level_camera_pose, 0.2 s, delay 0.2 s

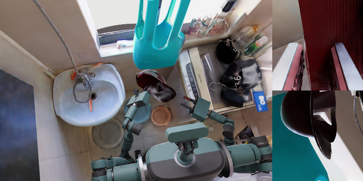R 284 1124 217, -87 8 48, -44 -56 -70, 59. L 56 1157 306, 42 36 83, 58 -81 6, 13. Camera 2127, 0 97 24, 100 0 0
R571781304413508548456444430059 L514789326542536583558419506013

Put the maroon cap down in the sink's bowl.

R571781304413508548456444430060 L509794326539541582557419514000
